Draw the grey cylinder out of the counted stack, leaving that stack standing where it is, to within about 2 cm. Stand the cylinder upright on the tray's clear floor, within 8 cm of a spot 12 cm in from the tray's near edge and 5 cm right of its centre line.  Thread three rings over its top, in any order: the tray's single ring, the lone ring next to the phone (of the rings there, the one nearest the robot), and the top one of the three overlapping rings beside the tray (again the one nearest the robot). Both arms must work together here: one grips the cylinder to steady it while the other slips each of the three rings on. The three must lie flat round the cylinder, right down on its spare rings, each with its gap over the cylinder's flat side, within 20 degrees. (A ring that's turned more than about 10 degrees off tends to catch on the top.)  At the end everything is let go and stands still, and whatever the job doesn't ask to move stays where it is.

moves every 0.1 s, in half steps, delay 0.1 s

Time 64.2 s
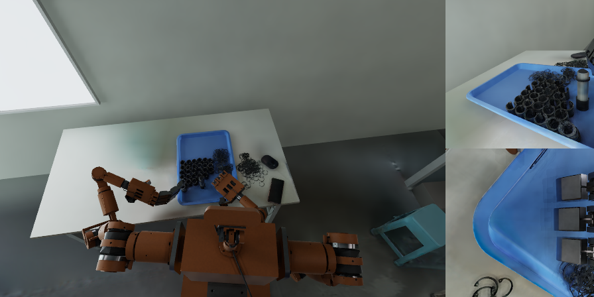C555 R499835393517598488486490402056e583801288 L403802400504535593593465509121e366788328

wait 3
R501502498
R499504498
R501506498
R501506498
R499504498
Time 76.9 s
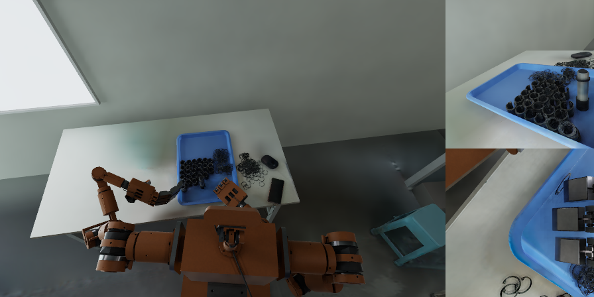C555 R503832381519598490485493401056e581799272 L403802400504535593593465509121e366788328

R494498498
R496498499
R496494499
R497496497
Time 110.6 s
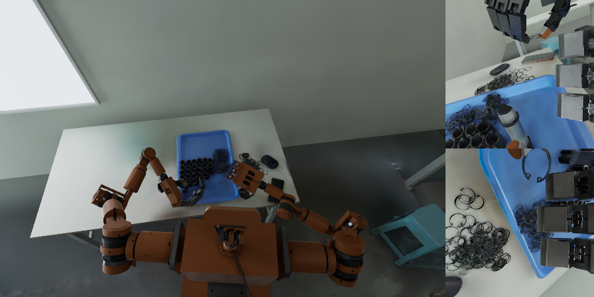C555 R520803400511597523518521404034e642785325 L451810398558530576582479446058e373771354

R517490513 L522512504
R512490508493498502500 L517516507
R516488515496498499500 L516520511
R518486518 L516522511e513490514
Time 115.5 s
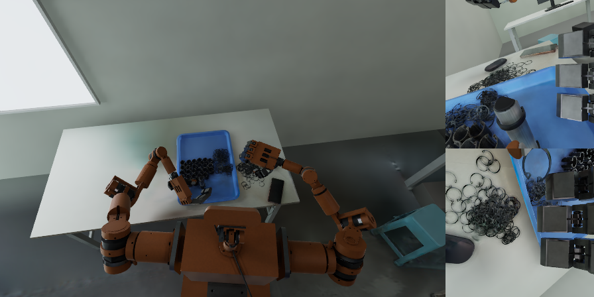C555 R541788419510599512525509404034e644778333 L461822406560530574580480444058e386767362

L509506513
L509506513
L509508513
L507506510
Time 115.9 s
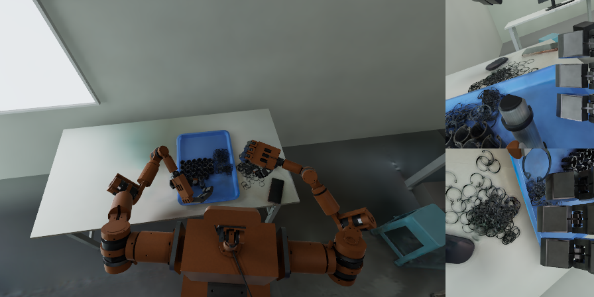C555 R541788419510599512525509404034e644778333 L463823409560530574580480444058e389765364

L505506510
L504504507
L505504505
L505504505
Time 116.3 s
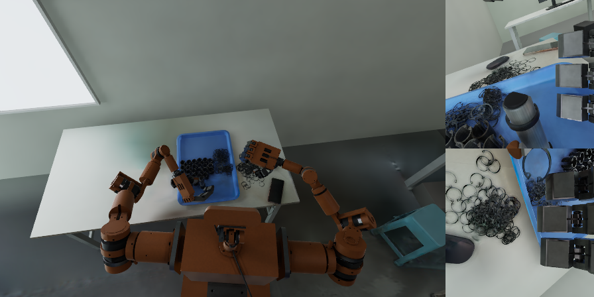C555 R541788419510599512525509404034e644778333 L464824411560530574580480444058e392764366

L507506506
L505504505
L505504505
L503504505
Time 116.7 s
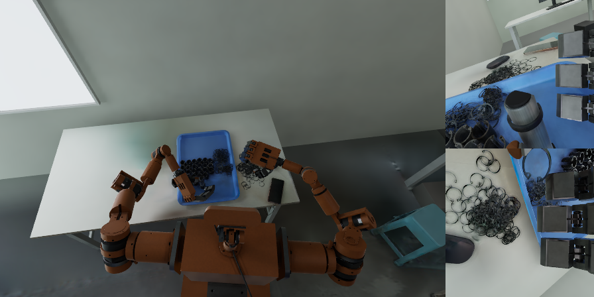C555 R541788419510599512525509404033e644778333 L465825412560530574580480444058e394763367

L503502503
L503502503
L503502505
L501502504
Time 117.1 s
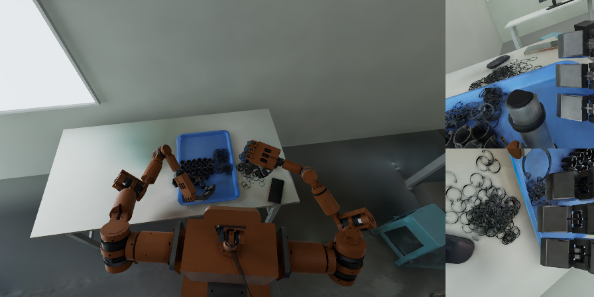C555 R541788419510599512525509404033e644778333 L466826413560530574580480444058e395762368

L503502503
L503504503
L503504503
L501502502
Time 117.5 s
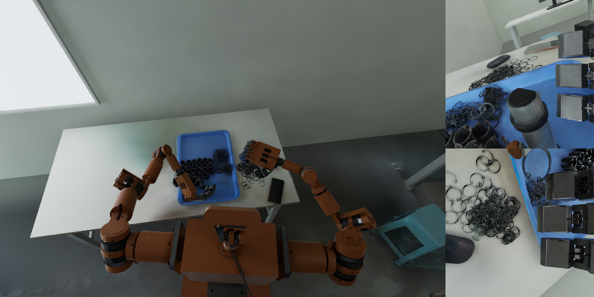C555 R541788419510599512525509404033e644778333 L466827413560530574580480444058e397761368

L501502502
L503502505
L503502505
L503502503
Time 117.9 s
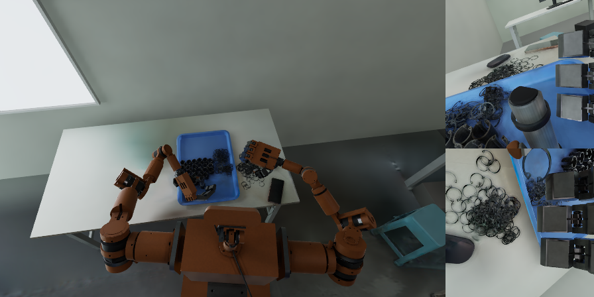C555 R541788419510599512525509404033e644778333 L467827414560530574580480444058e398760369

hold
hold
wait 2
L500500500500500500489
L498500499500500500489
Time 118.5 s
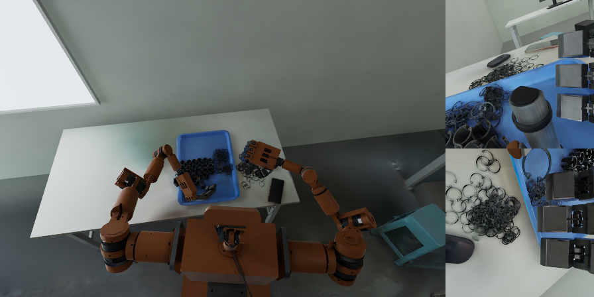C555 R541788419510599512525509404033e644778333 L467827414560530574580480444051e399760369

L501500498500500500491
L502500499500500500486
L502500499500500500495
L501500498500500500490
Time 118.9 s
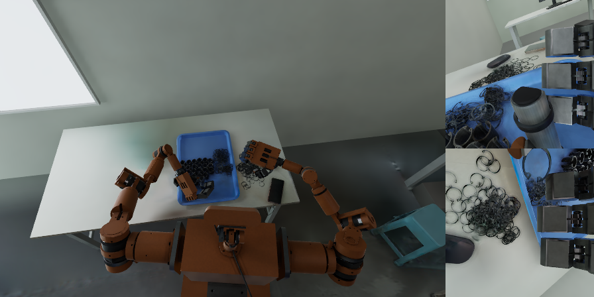C555 R541788419510599512525509404033e644778333 L467827414560529574580480443030e399760369

L501500498500500500494
L502500499500500500492
hold
hold
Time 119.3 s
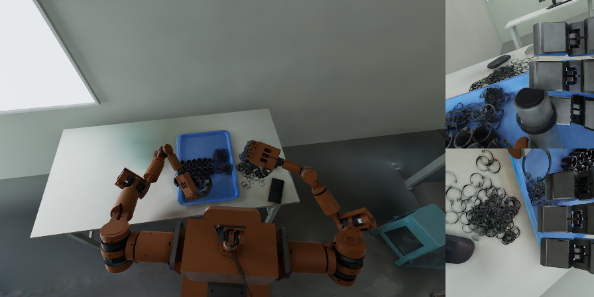C555 R541788419510599512525509404033e644778333 L468827414560529574580480443017e399760369

L500494500
L500488500
L500480500
L501474498
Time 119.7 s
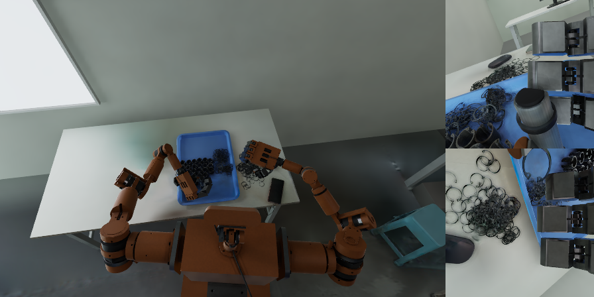C555 R541788419510599512525509404033e644778333 L468825414560530575580481444017e398760369

L501466498
L502460501
L502458501
L500460500
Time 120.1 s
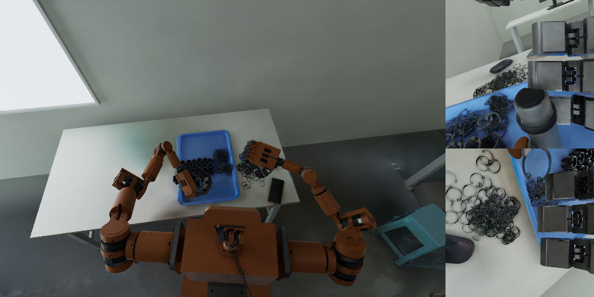C555 R541788419510599512525509404033e644778333 L468819414560530575580481444017e396760369

L500476500
L500492500
hold
hold
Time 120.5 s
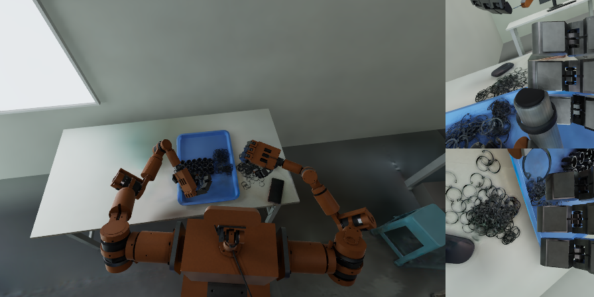C555 R541788419510599512525509404033e644778333 L468815414560530574580481443017e394761368

hold
L510500507500484500500
L521500514500470500500
L517498507501480498500
L514500508501478498500
L519500514502468499500
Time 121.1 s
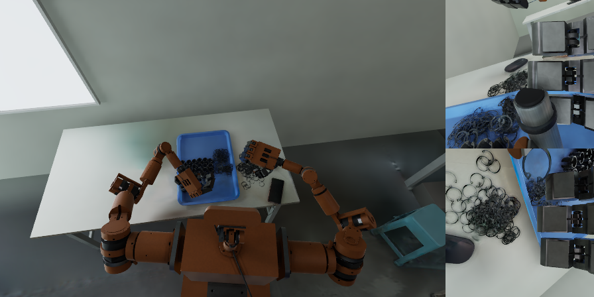C555 R541788419510599512525509404033e644778333 L470814416547530583588481457017e391766364

L516500509502478499500
L516500509501478498500
L521500514500470500500
L516498511501478498500
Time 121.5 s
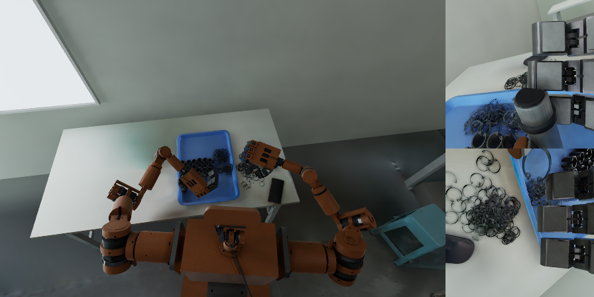C555 R541788419510599512525509404033e644778333 L474814419530529591595481475017e388772359

L516500509501478498500
L521500514500470500500
L516500511502478501500
L514502510502478499500
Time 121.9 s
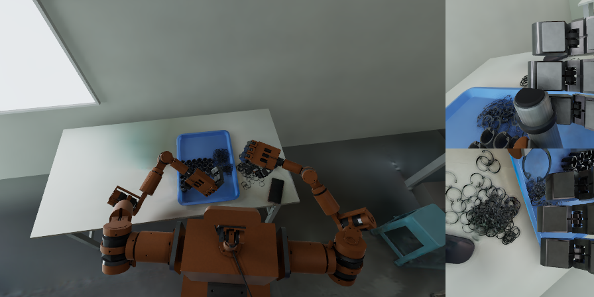C555 R541788419510599512525509404033e644778333 L478814421513529595598480493017e388778354

L517502513501468498500
L516502515500462500500
L515504515502462501500
L514506516502464501500
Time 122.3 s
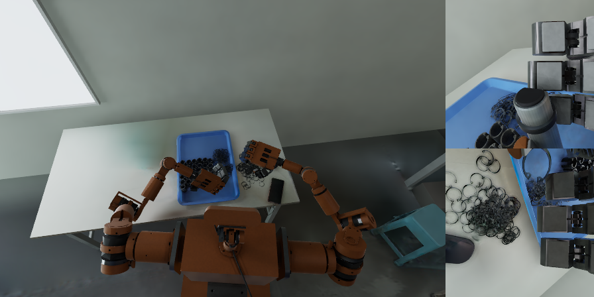C555 R541788419510599512525509404033e644778333 L480814424490529595597481516017e389783348

L512508516501464498500e528530466
L512506516502462499500e533528466
L511508513502462501500
L506504508502480501500
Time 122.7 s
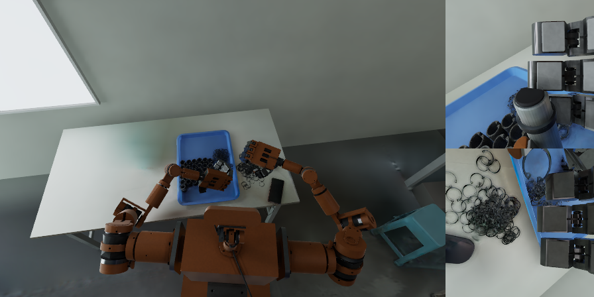C555 R541788419510599512525509404033e644778333 L482816427464529589588480542017e394788342

L505506505502482501500
L506510508500474500500
L506508508500476500500
L503508505500482500500
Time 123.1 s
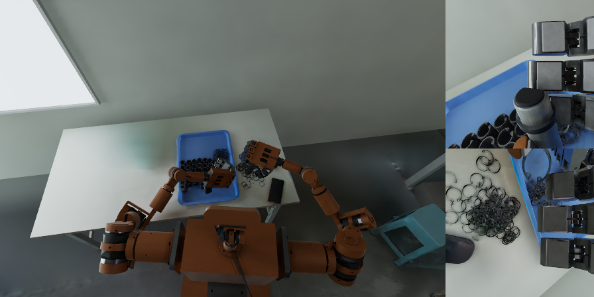C555 R541788419510599512525509404033e644778333 L483818429450529581580481557017e399791339

L501510502502484501500
L502510501502486501500
L502510501500486500500
L501508502500488500500
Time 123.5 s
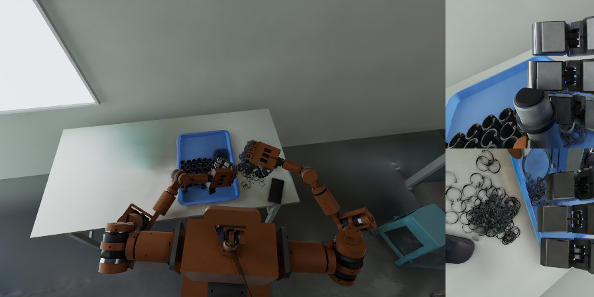C555 R541788419510599512525509404033e644778333 L483820430440528575573480565017e402792336

L501504502500492500500
L500504500500494500500
L500506500500492500500
L500506500500494500500
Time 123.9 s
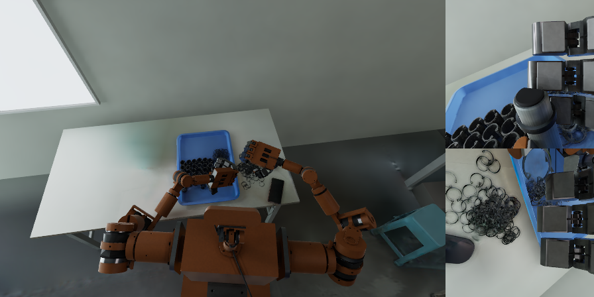C555 R541788419510599512525509404033e644778333 L484821430436529571569481570017e405793334

L500506500502494501500
L500506500e514506487
L500504500500494500500
L501504498498494499500
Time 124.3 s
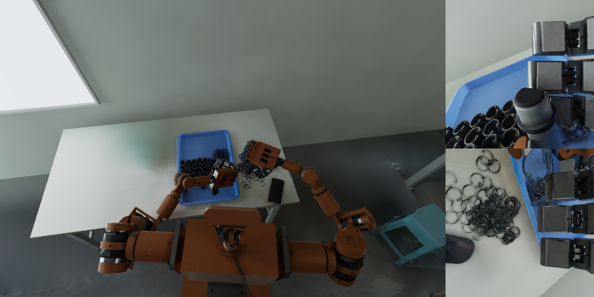C555 R541788419510599512525509404033e644778333 L484823429433528569566481573017e407794332

L502504501500496500500
L500504500500496500500
L500504500500494500500
L500504500500494500500
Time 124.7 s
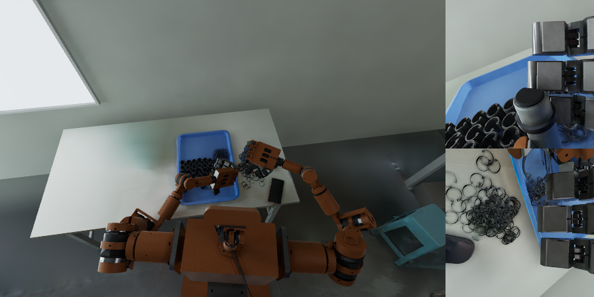C555 R541788419510599512525509404033e644778333 L484823429431529566563481575017e409795330

L500504500502496501500
L500504500502496501500
L500506500500494500500
hold
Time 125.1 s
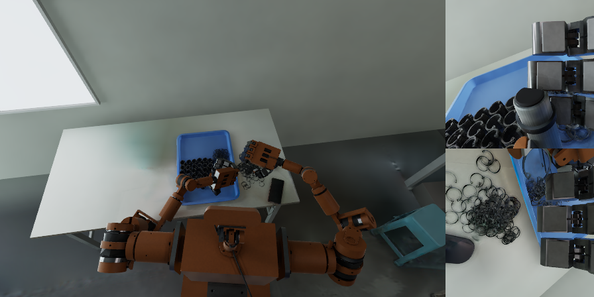C555 R541788419510599512525509404033e644778333 L484824430428528564561480577017e411795329

hold
hold
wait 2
L500504500
L500504500
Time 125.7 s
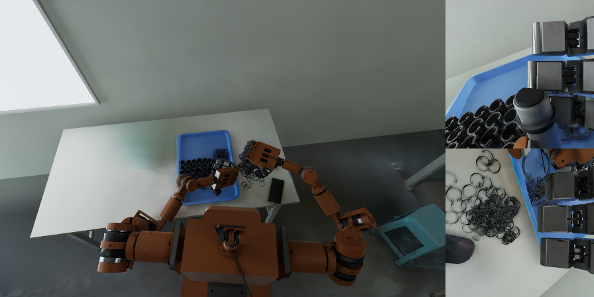C555 R541788419510599512525509404033e644778333 L484824429427528563559480578017e411795328

L500504500
L500504500
L500504500
L500504500
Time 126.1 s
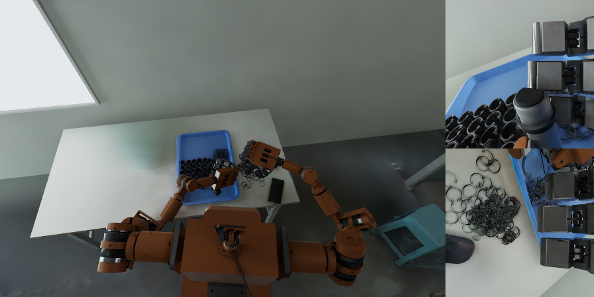C555 R541788419510599512525509404033e644778333 L484825430427528562559480578017e411795328

L500504500
L500504500
L500506500
L500506500
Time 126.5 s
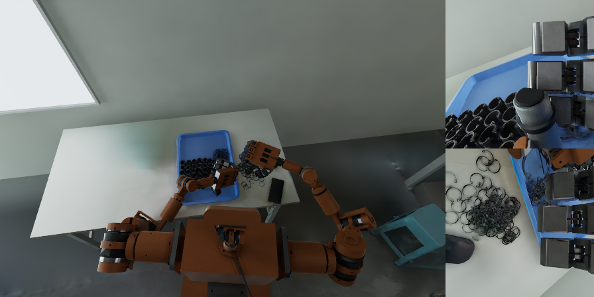C555 R541788419510599512525509404033e644778333 L484826430427528562559480578017e411796328

L500504500
L500504500
L500504500
L501506498
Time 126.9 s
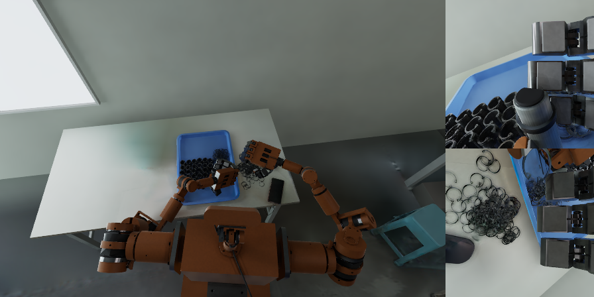C555 R541788419510599512525509404033e644778333 L484827430427528563559480578017e411796328

L501506498
L500500500
hold
hold
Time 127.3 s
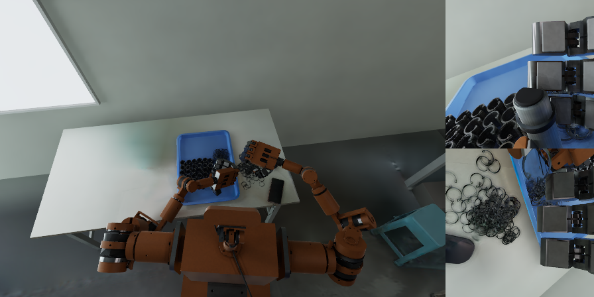C555 R541788419510599512525509404033e644778333 L484827431427527563559479578017e411796328

hold
L500500500500500500516
L500500500500500500516
L499498498500500500518
L497498497500500500514
L499502498501516502508
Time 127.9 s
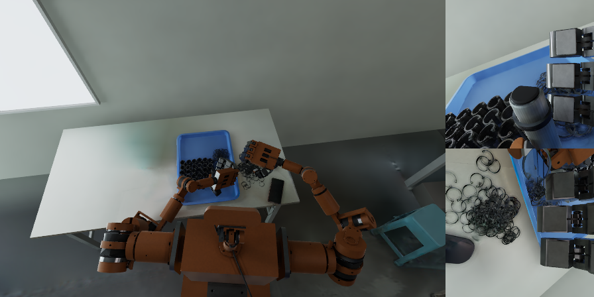C555 R541788419510599512525509404033e644778333 L483827430427528562559480578046e410796328

L501504498505532504500
L501508496503536503500
L502506499503536503500
L502504501503536503500
